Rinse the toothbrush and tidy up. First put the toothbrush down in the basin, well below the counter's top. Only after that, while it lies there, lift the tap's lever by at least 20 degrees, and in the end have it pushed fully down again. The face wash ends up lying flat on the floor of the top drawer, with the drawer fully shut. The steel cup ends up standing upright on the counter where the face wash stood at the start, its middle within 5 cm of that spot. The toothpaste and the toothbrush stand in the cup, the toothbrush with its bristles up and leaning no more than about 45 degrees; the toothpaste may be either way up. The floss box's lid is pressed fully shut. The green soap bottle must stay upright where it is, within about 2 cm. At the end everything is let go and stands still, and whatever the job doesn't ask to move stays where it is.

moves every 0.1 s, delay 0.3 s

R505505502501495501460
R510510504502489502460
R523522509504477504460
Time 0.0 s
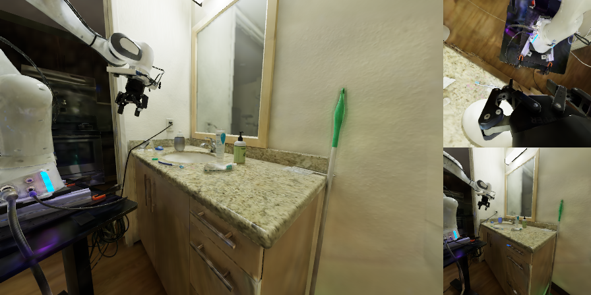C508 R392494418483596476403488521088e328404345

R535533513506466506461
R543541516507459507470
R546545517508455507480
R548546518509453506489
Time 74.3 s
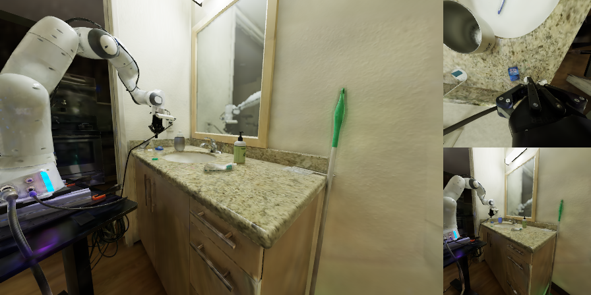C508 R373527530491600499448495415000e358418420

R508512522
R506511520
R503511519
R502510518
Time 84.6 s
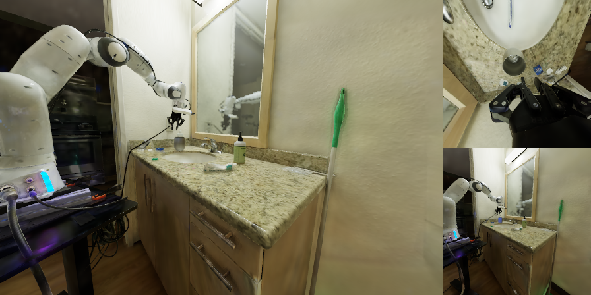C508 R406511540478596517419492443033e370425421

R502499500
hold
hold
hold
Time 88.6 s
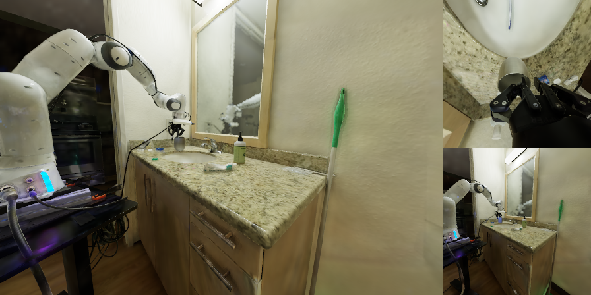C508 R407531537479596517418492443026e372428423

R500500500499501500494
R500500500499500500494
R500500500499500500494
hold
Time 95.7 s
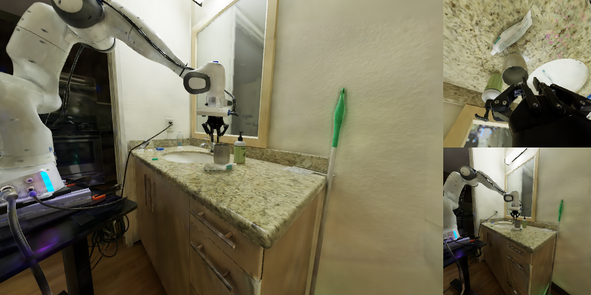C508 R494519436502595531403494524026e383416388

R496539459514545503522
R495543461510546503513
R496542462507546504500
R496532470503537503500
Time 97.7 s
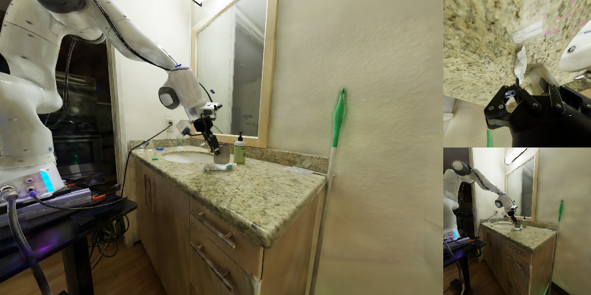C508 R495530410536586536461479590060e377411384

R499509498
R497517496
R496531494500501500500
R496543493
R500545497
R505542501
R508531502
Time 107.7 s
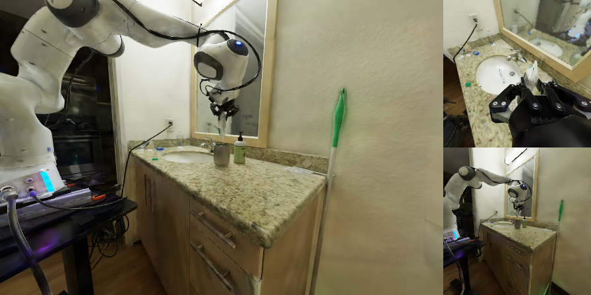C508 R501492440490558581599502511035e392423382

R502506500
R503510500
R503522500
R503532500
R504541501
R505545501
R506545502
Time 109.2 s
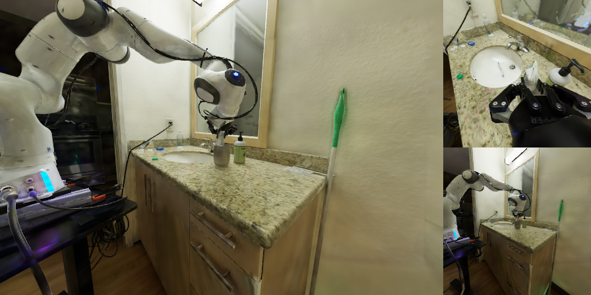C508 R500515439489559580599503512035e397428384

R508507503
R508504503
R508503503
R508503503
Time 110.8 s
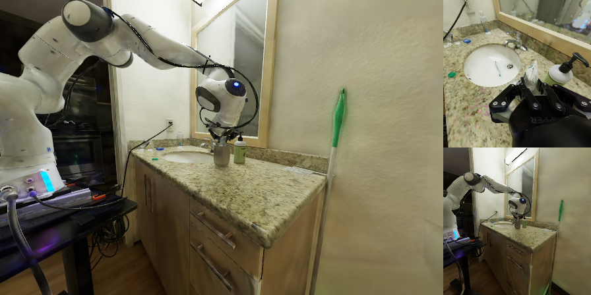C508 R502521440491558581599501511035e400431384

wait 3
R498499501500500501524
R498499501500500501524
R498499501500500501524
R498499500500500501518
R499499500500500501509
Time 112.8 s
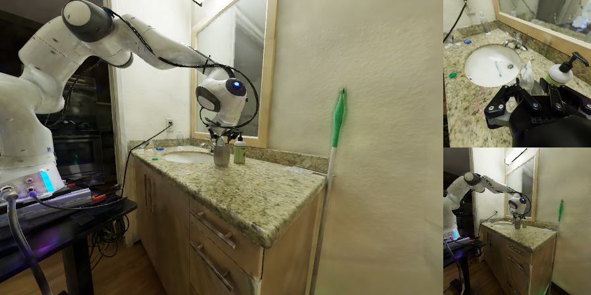C508 R502520439490558581599502511059e400431384

R467480461495492502500
R441491477491488503500
R422501493488485503500
R415516518488484502478
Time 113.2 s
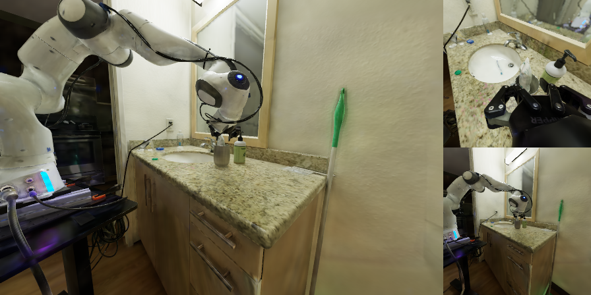C508 R502517431489558580599503512059e399430382

R414528535489484501478
R426539548490486499480
R437547553491488498490
R448552556492489497500
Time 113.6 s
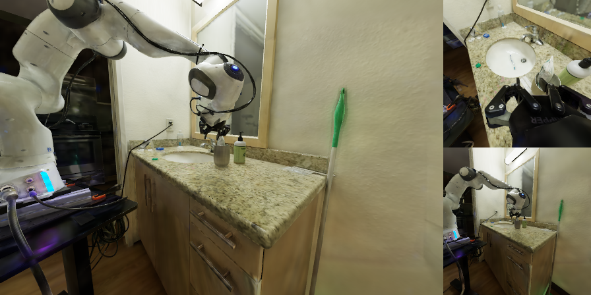C508 R485517430475565572596510525052e393424383

R456553557494490496500
R464554557494490495500
R469556558495491495500
R473558560495491495500
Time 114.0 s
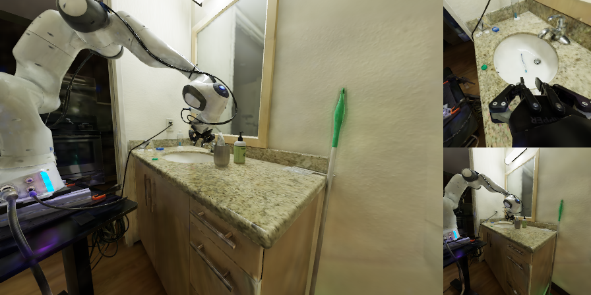C508 R467529448465569563592514535036e389422391

R477559562496492495500
R482559564496492494500
R487558566497493494500
R493549556498495494500
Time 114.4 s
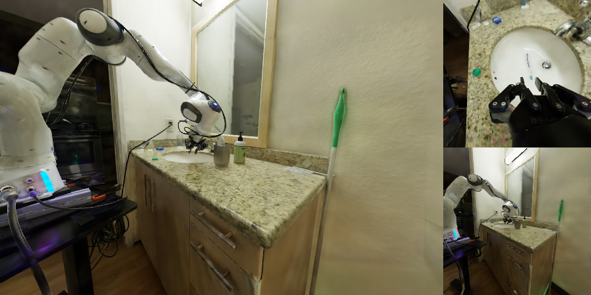C508 R456544467460573556589515543036e389426401

R498539546499497495500
R504525528500499496500
R508513515500500497500
R509505507
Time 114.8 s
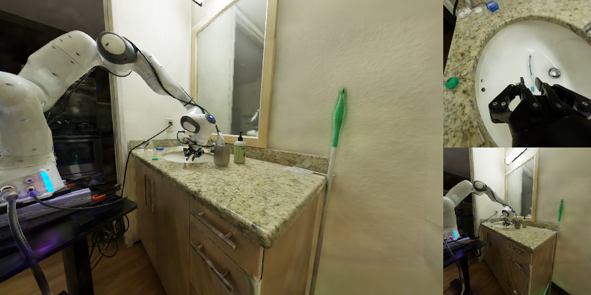C508 R449559484458576550585514550036e391434410

R508502504
R506501503
R505502502
R504503502
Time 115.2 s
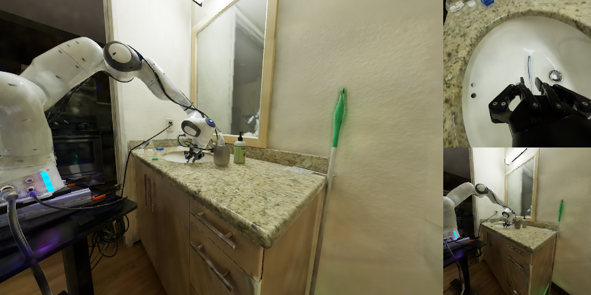C508 R449563489459577548585514551036e392439414

R502503502
R501502502
hold
hold
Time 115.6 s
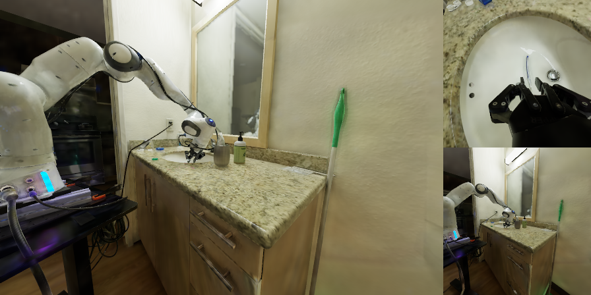C508 R450563489460578549586512550036e392439414

hold
hold
hold
hold
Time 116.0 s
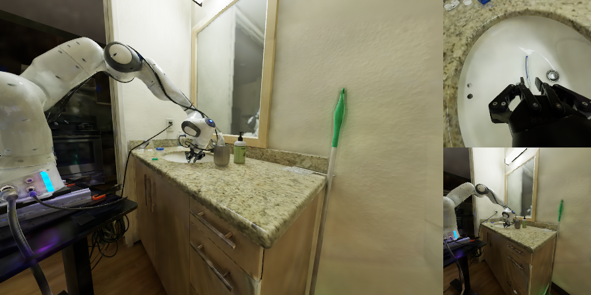C508 R450564490461578549586512550036e393439414

hold
R498507502
R497514505500498500500
R495529512500496500500
R494542519500495500500
R494547520500495499500
R495547519500495499500
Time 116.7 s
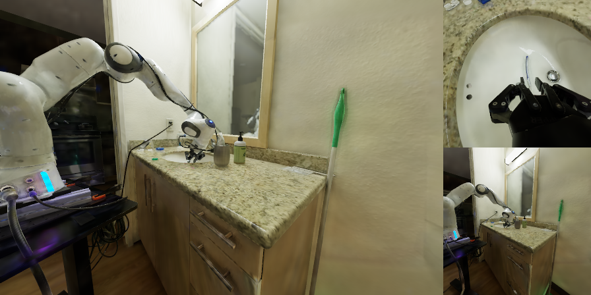C508 R450565491460577549585512551036e393441414

R496538514499496499500
R498530511
R501520508
R502515505
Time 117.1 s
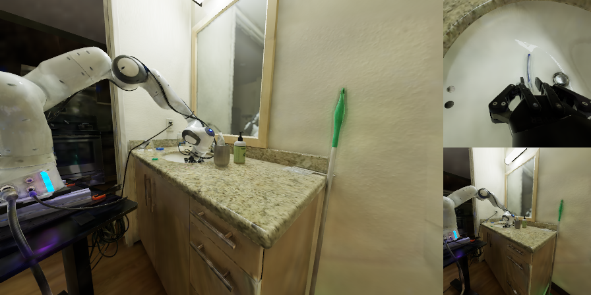C508 R447577495457577548583512554036e396449418

R502510503
R501508502
R501506502
R500504502
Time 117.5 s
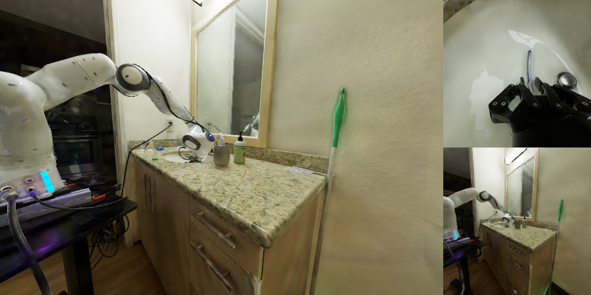C508 R446584497457577547583513555036e397455419

R500503502
R500502501
R499502501
R499502501
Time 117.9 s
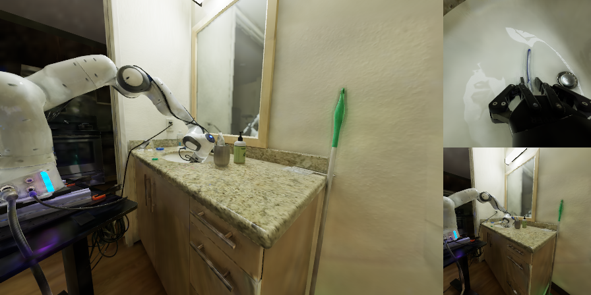C508 R447585497457577547583513555036e398456420

R499502501
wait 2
R501501498
R501500498
hold
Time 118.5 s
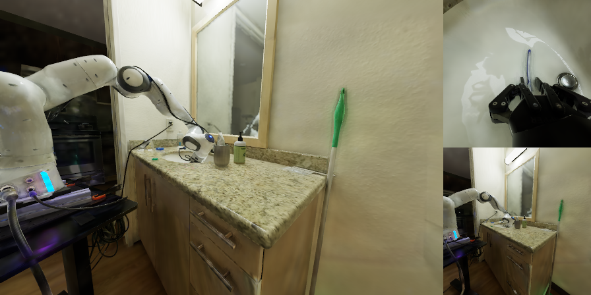C508 R446585498457577547582512555036e397456420

hold
hold
hold
hold
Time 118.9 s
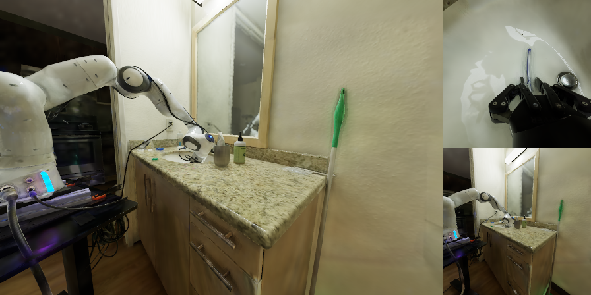C508 R447586498457578546582512556036e397456421

R500499500501501500463
R500500500501501500463
R500499500501501500465
R500499500501501500475
R500499500501501500484
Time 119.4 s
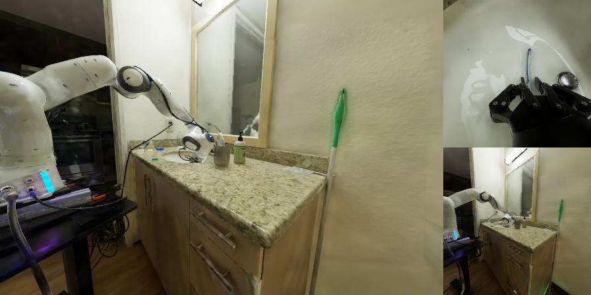C508 R447586498457578546582512556029e397456421

R500499500501501500491
R499500500500501500491
R499500499500500500491
hold
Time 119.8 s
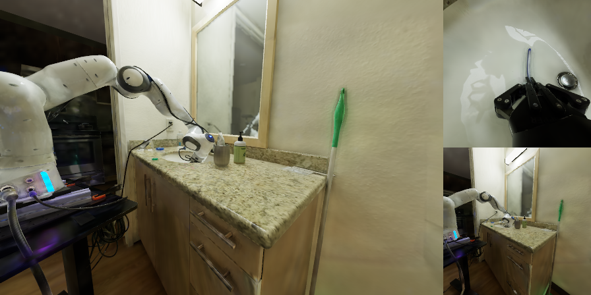C508 R447586498458578547582512556009e397456421

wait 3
R499493499
R499487499
R501470496501498498491
R503454492502495495491
R509439479505488486491
R513430467507481477491
R515429455509475470491
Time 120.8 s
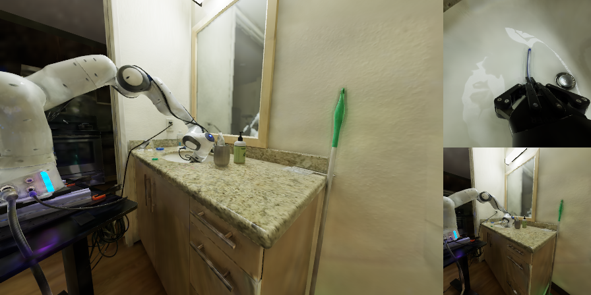C508 R448583498459578547582510556009e397454420

R513429449509472467491
R512431446509471466491
R512433445509471465491
R513434445508471465491
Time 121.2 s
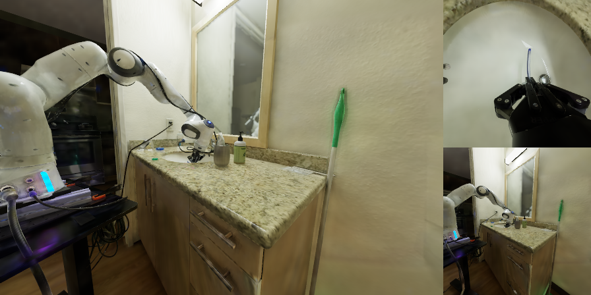C508 R455566492469582549571486569009e392440415

R514434446508471464491
R516433449507471463491
R517432451507472462491
R518432453506473461491
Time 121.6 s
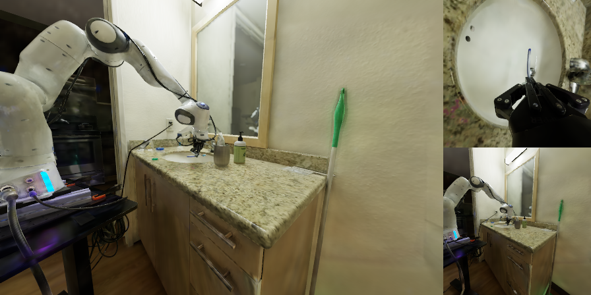C508 R463548478486585551539457582009e384424405

R519433454506474460491
R520433454504475459491
R522433453503475459491
R522432453500476458491
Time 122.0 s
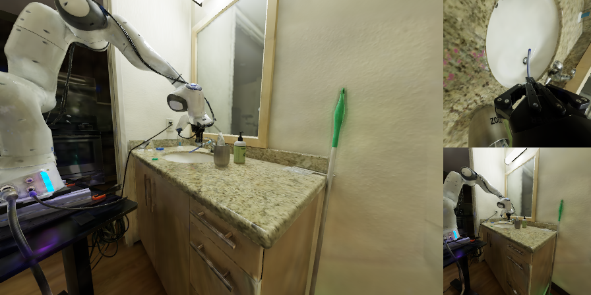C508 R472530463505583555496445583009e375413394

R523432452498477458491
R523433452496479457491
R523433451494480456491
R523435451493481456491
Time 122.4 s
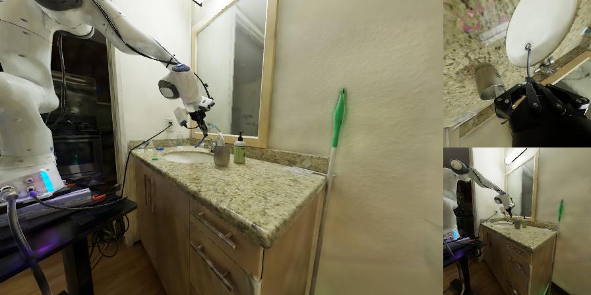C508 R480511448524575561454453576009e366406385

R522436451492482457491
R517447461493485465491
R512457471494488473491
R505471487497491483491
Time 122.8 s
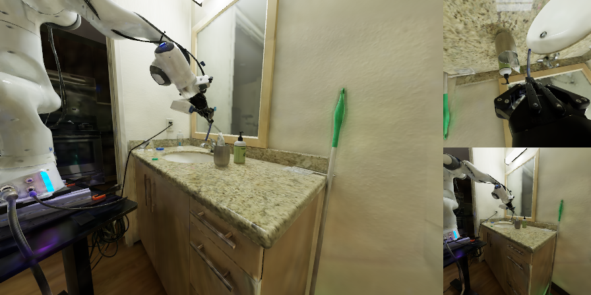C508 R489493433543564564426483566009e357403379

R501482498499493491491
R498488504500495495491
R498490506501496497491
R498490505501496498491
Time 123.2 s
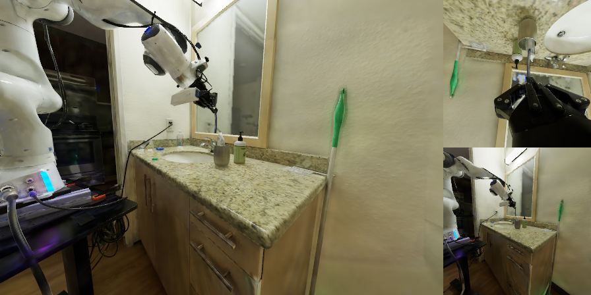C508 R493483423553555564420508559009e353401376

R498490505501496498491
R499490504501497499491
R500492502
R501495500
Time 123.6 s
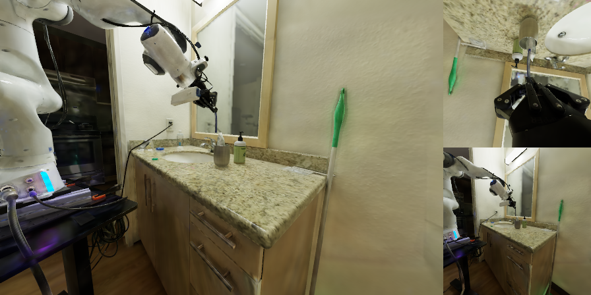C508 R493483423553555565419510558009e353401376

R501499499
hold
R502502500
R502502500
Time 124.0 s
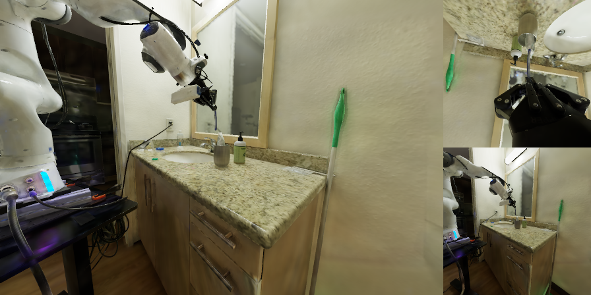C508 R493480424552553567418510556009e352401375

R502502501
R502501501
R502501501
R502501501
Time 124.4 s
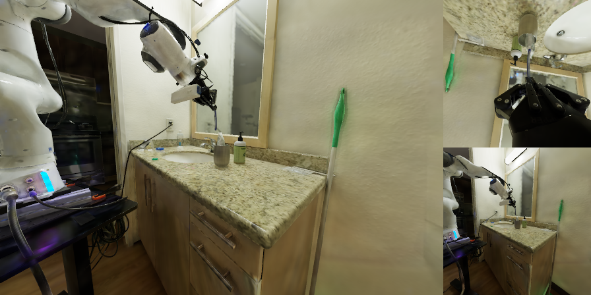C508 R492480424552554567418511556009e352401375

R502501501
R502501501
R502501501
R501501501
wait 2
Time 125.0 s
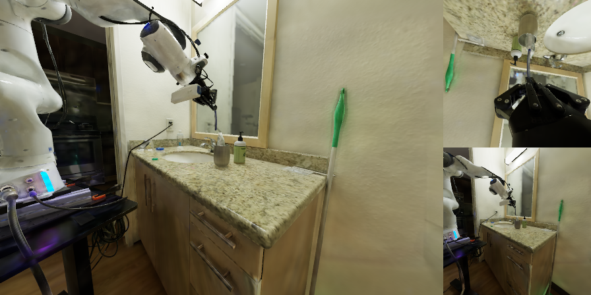C508 R493480424552554567418510556009e352401375

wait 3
R506502502500497501491
R512503504499493502491
R525506508499486503491
R537509510498481505491
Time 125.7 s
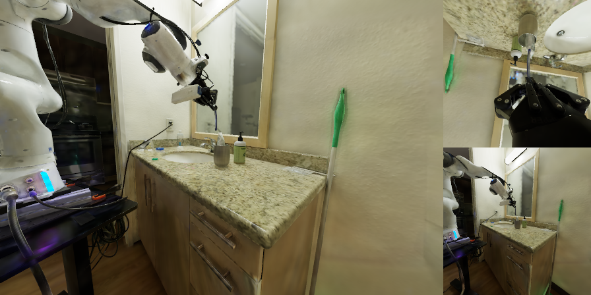C508 R493480424551554567417510556009e353401375

R541519509498481505491
R542527508498483505491
R532537506499489503491
R521541505499494501491
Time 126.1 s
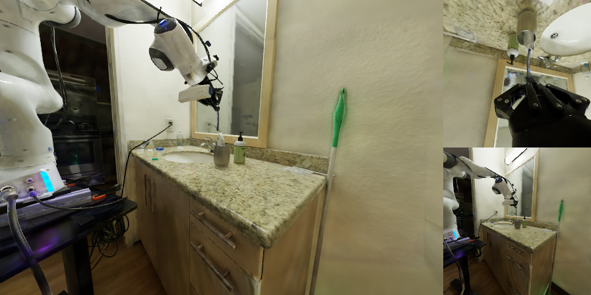C508 R497481427540556572410508543009e360403377

R512541503500497499491
R506538502
R505534502502499497491
R505534501502500497491
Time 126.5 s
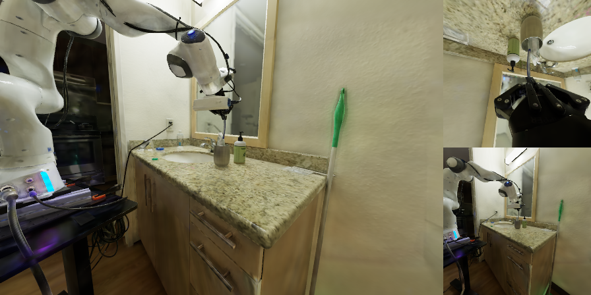C508 R505492428529560575406504533009e375409380

R505533500501500497491
R505533500501500497491
R505529500501501497491
R505526500501501496491
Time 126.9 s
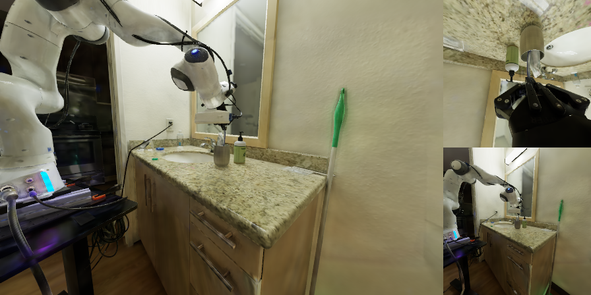C508 R505504429527560575405503532009e380413381

R506523500501501496491
R506521499501502496491
R506516499501502496491
R507513499500502496491
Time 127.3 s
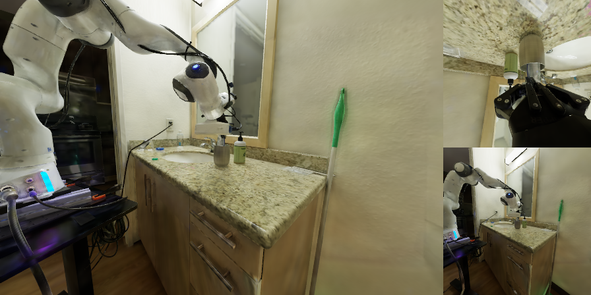C508 R504514429526560576405502531009e384416382

R507507499500502496491
R507502500500502496491
R508499500500502496491
R508498499500502496491
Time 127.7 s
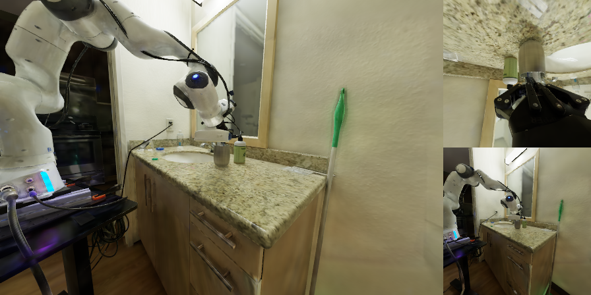C508 R504520429525560576405502530009e387418382

R507499499500502496491
R505500499500502497491
R503500499
hold
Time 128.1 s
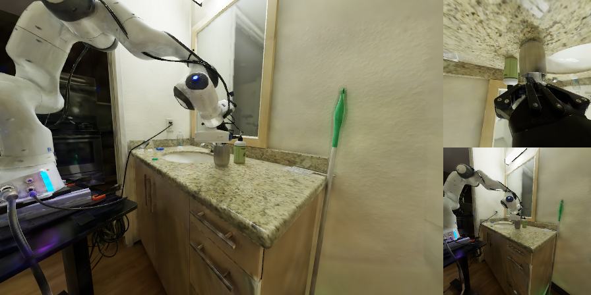C508 R505520429526559576405503531009e387418383

hold
hold
hold
hold
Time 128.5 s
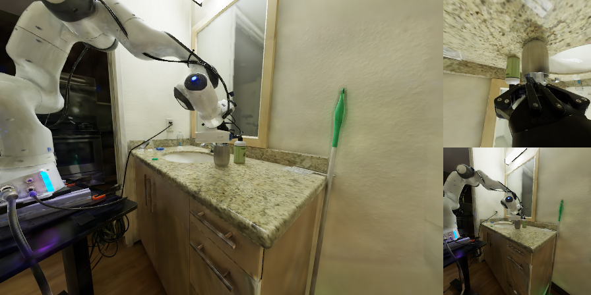C508 R506520429529559576405505532009e387418383

R499500500500500500522
R499500500500500500522
R499500500500500500522
R499500500500500500513
hold
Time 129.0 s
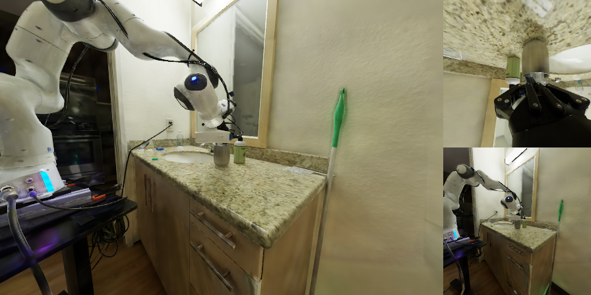C508 R506520429529559576405505532013e387418383

hold
hold
hold
hold
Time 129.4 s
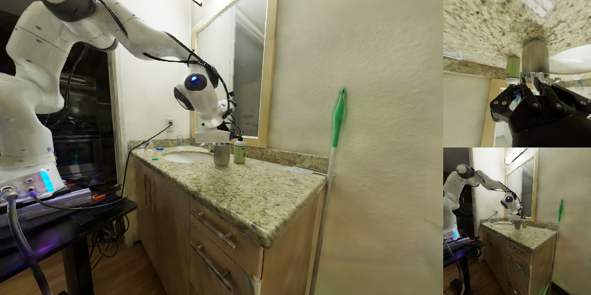C508 R506520429529559576405505532030e387418383

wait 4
R496491493
R493482485
R490472477
R486464472
R480458468
R475454466501498502500
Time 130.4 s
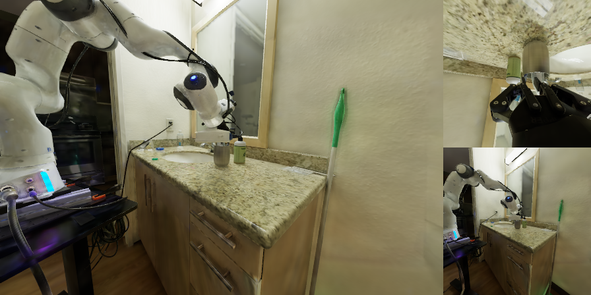C508 R507519427530558576406506533030e386418382

R472452465501498503500
R471452464501498504500
R475465475501498504500
R479478487501498504500
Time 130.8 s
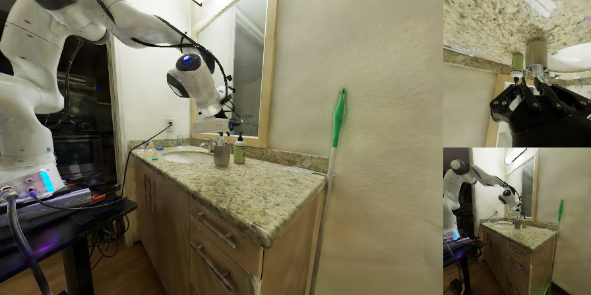C508 R506508417532558575406509534030e381413378

R483491496501497504500
R485499501500497505500
R488500501500497505500
R489499501500498504500
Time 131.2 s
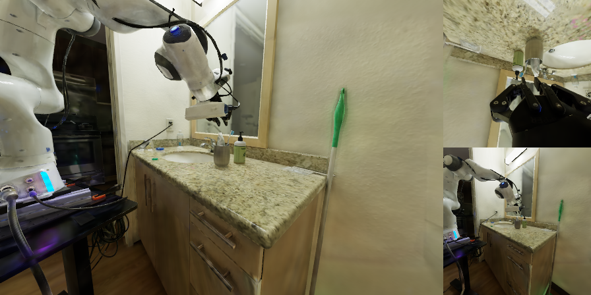C508 R502498410533557575407509534030e374409375

R492497500500498503500
R495496499
R497497500
R499498501
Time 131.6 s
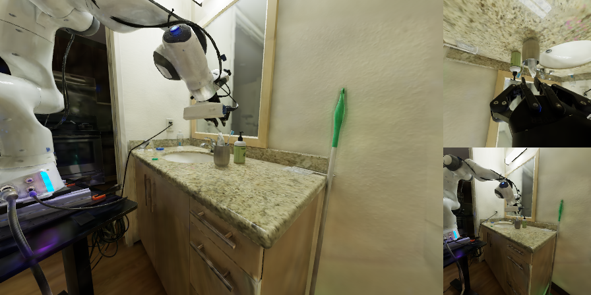C508 R500499410530558575406507533030e373408375

hold
hold
hold
hold
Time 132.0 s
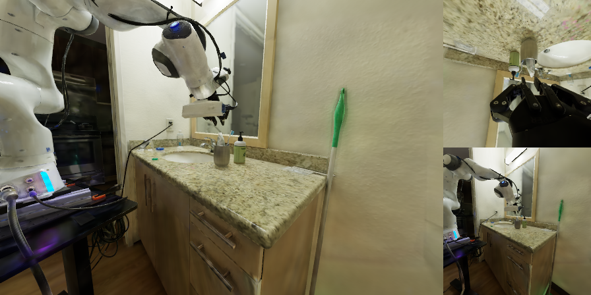C508 R499498410529559576405505532030e373408375

hold
hold
hold
hold
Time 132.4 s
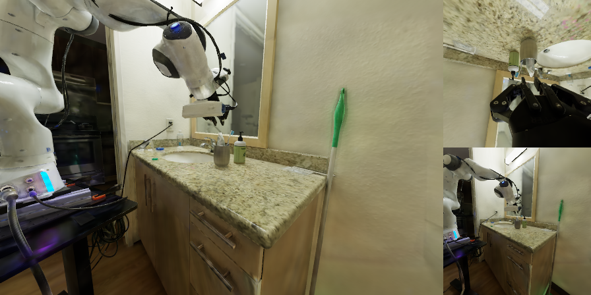C508 R498498410528559576405505532030e373408375

hold
hold
hold
hold
